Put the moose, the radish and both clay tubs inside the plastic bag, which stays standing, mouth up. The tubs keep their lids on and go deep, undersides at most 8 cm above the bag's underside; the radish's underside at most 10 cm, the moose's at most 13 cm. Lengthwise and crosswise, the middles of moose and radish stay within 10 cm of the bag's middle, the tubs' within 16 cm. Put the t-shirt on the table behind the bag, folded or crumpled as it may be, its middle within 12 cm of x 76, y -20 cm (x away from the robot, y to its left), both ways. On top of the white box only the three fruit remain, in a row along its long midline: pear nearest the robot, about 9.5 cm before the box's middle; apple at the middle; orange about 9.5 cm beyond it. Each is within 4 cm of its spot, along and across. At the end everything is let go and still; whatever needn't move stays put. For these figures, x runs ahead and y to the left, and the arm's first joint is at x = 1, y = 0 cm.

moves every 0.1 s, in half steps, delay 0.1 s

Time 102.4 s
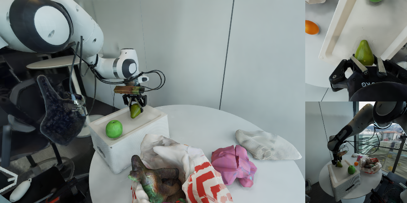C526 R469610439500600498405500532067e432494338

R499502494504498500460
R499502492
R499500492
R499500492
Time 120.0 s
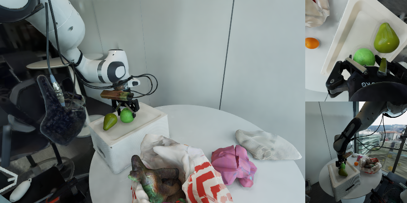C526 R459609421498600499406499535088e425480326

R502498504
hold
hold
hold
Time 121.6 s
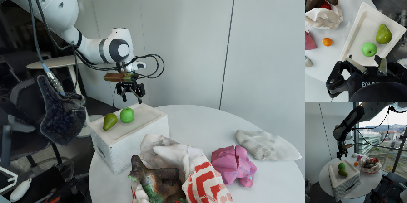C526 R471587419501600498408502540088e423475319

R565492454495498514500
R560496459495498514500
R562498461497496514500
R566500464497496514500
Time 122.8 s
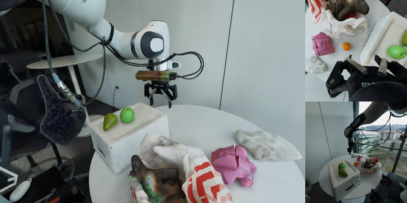C526 R506586398497600492410501543088e435479317

R571502470499498514500
R567502474501498514500
R569510472501498514500
R571518472501498516500
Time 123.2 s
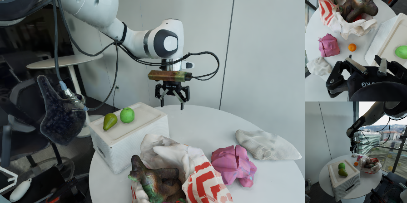C526 R517586393496599490410501544088e439482318

R564524476499496516500
R554546483499496516500
R543566490501498514500
R533572495501498514500
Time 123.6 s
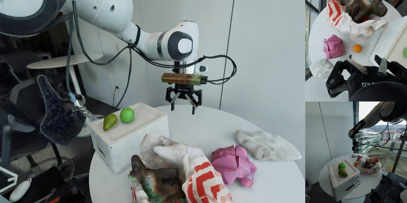C526 R529589387493599488411500545088e446488319

R520584500501498512500
R512586505503496510500
R505584511505496511500
R505562512507496509500
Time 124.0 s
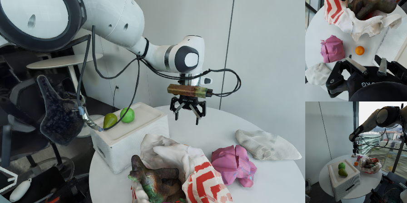C526 R532601385490598485411498546088e451494322

R505552512507496507500
R505542512507496507500
R503538510507496507500
R503536510507496507500
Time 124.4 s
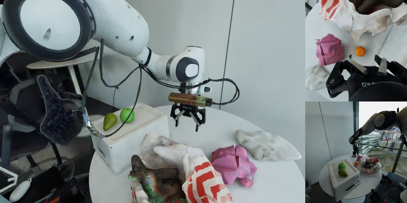C526 R532609385490598485411498545088e453498323

R503534510508498505500
R503530508508498505500
R501526508507498507500
R501524508507498507500
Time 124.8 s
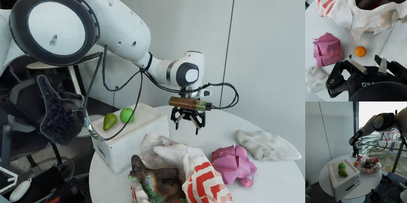C526 R532613385490598485411498545088e454500324

R501524508507498507500
R501522508508498505500
R501516508508498505500
R501512508507498507500
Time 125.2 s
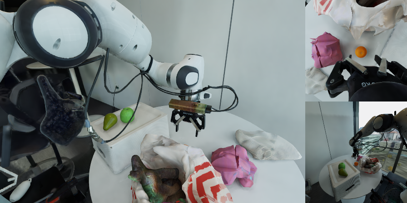C526 R532616385490598485411498545088e454501325

R499508506507498507500
R501506506507498507500
R501506506507498507500
R501506506507498507500
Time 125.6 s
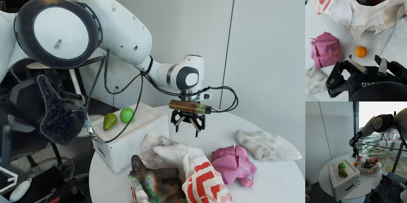C526 R532617385490598485411497545088e455502325

R501506506506498505500
R499504506504498504500
R497502506
R495500506
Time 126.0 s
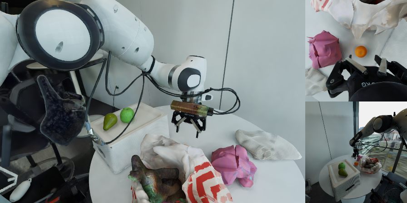C526 R533618386488598487411495544088e455502325

R496498504
R496498502
R496498498
R498498496
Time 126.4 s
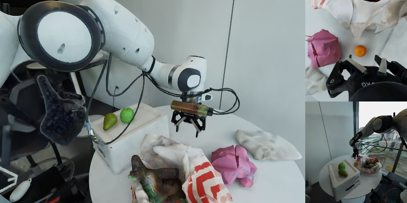C526 R532618387488598488410494544088e456503325

R498498496
R498498496
R496498498
hold
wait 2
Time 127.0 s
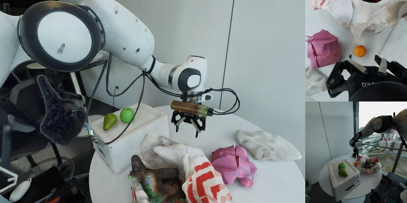C526 R532618386487598488410494544088e456503325

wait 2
R500530498
R498560498
R498584500
R502602502
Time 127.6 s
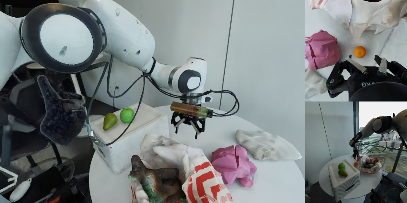C526 R531621386486598487411493544088e456504325

R505608507
R507602509505500494500
R509586511505500494500
R511574513505500494500
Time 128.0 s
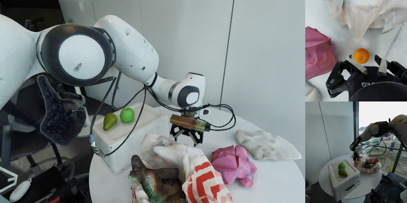C526 R530636385485598486411492544088e459511327

R511564513503500494500
R511560513503500494500
R513544513503500494460
R513528513503500494460
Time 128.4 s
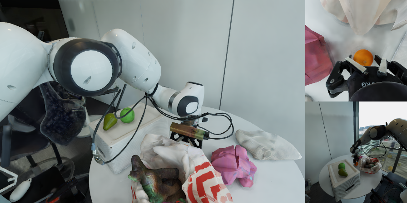C526 R529644385485598486411492544088e460516328

R513514511503500494460
R513508511503500492460
R509510509503500494460
R509510507503500494460
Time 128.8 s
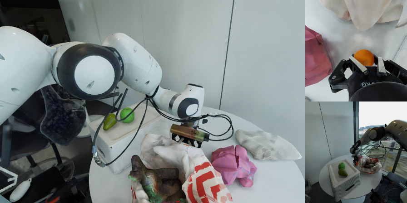C526 R530646386485598487411492544071e461518329

R507508507503500494460
R504508504
R502508502
R498508498
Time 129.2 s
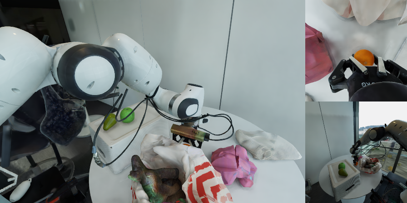C526 R531646387487598488410493544071e461518329

R498508496
R496462496
R496414496
R497368494
R493328489
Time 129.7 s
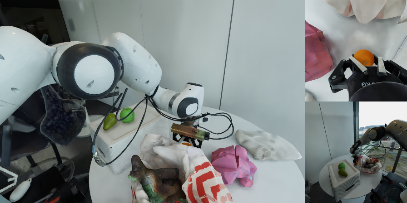C526 R532644388488599489410494543071e460517329

R484354480496502504490
R476348476493502505490
R473348471493502505490
R474382474493502505490
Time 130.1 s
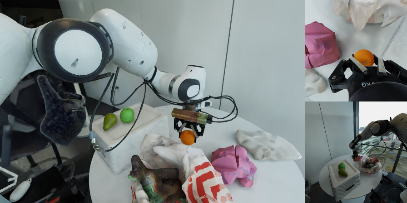C526 R534627390490599491410495543071e458508327

R474416474493502505490
R472450473493502505490
R474472476493502505490
R476476476493502505490
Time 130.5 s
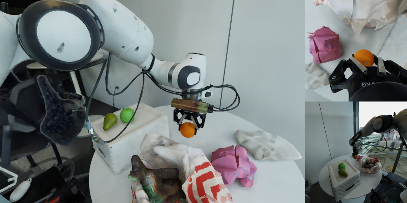C526 R534616389490599490410495543071e455502325

R480474478493502505490
R484472482496502504490
R489474487
R493484491
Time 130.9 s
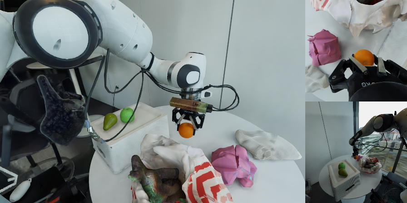C526 R532615388488599489410494544071e455501324

R497494494
R500502496
R502506500
R504506502
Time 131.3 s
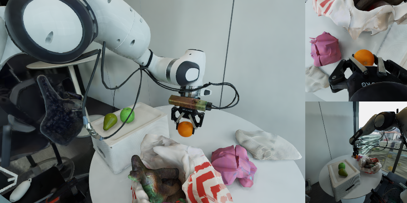C526 R531612386487598488411494545071e454499323

R504504504
R506504505
R506504505
R506504505
R506504505
R506504505
R503458506
R501412508
R480384526
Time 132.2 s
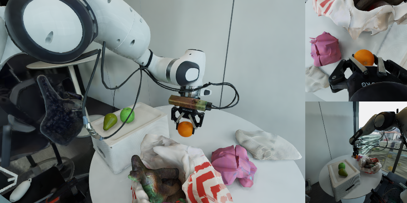C526 R531612386487598488411494544071e454499323

R454370538
R431400552
R418436559
R421468555
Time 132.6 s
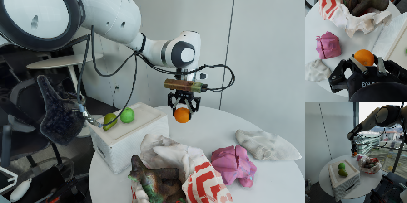C526 R526595393489599488410495544071e449493323

R423490553
R423496551
R427496548
R425494549
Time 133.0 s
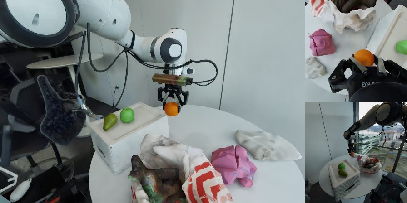C526 R517593402489599488410495544071e445492326

R423494551
R425494549
R425494553
R425494555
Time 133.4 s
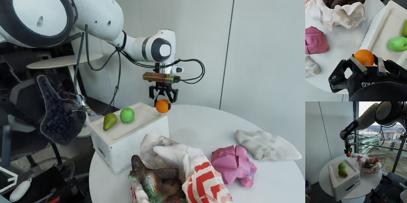C526 R506593412489599488410495544071e441492329

R429494554
R431496556
R432496560
R436496558
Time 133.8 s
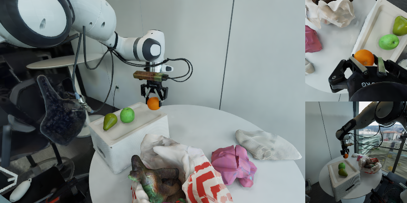C526 R494592421489599488410495544071e438492332

R436504562
R436510564
R440512563
R451534554
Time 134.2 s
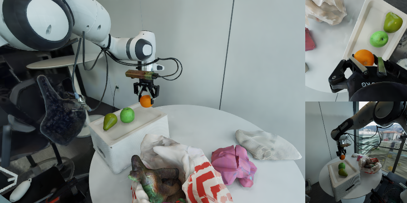C526 R485593428489599488410495544071e435494335

R464548543
R475556534
R483554529
R494546526
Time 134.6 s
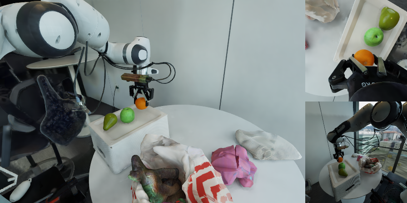C526 R477599434488598487410495544071e434498339

R500538522
R502530518
R503526516
R503518516
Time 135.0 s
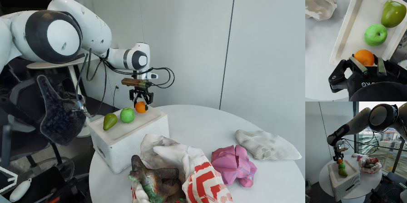C526 R476605435488598486410495544071e435501341

R503516516
R503516514
R503520514
R503520514
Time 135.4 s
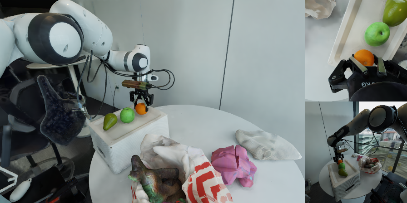C526 R477607436488598486410495544071e435502342

R503516514504500500517
R503510514504500500517
R501508514504500500517
R501506512504500500512
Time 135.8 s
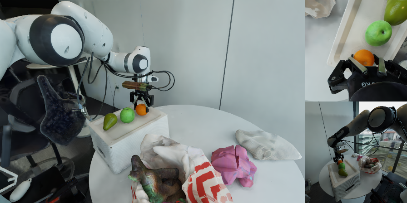C526 R477609436488598486410495544081e435503342

R501506512
R501504510
R501502508
R502500504
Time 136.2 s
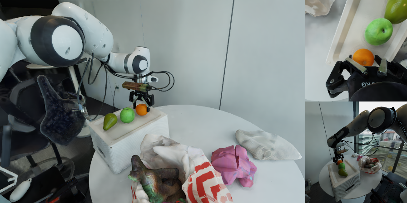C526 R476610437488599487410495544088e435504342

hold
hold
hold
hold
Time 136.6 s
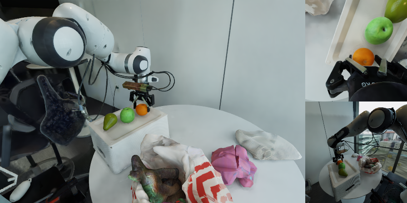C526 R477610438488599488410494544088e436504342

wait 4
R500458498
R500414498
R498374496
R495346489
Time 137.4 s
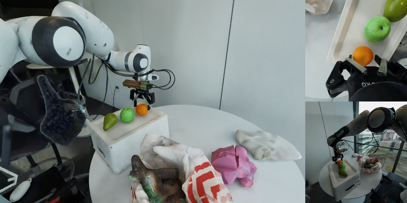C526 R477607439488599489410494544088e436504342

R492336483
R490338481
R490388481496500504500
R488436483496500504500
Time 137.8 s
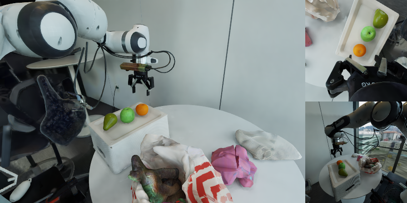C526 R478583439489599490410495544088e434498339

R487476485495500506500
R487496487495500506500
R489498487495500506500
R489498489495500506500
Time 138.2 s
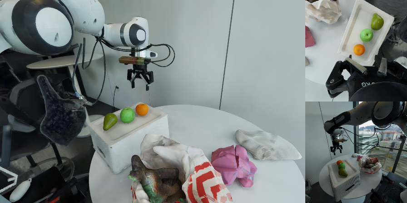C526 R478578439489599490410495544088e433496338

R491496491
R492496497
R494496501
R496496504
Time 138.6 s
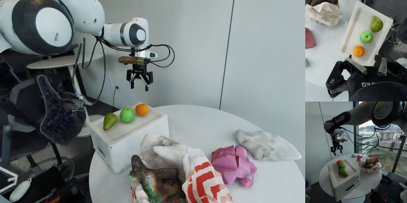C526 R477578437488598487410495544088e433496338

R498498502
hold
hold
hold
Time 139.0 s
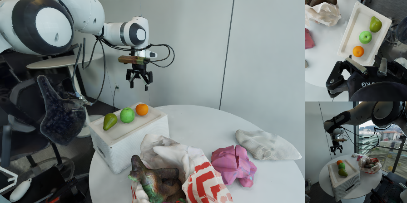C526 R477577437487598488411494545088e433496338

hold
hold
hold
hold
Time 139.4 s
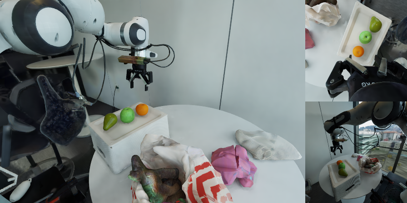C526 R477577437487598488411494545088e433496338

hold
hold
hold
hold
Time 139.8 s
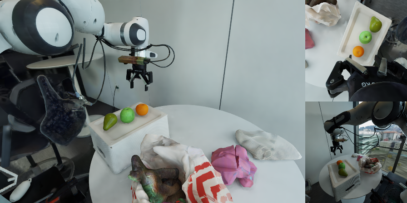C526 R477577437487598488411494545088e433496338

hold
hold
hold
hold
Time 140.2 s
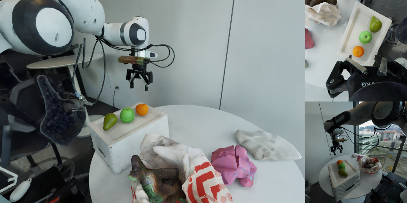C526 R477577437487598488411494545088e433496338

done
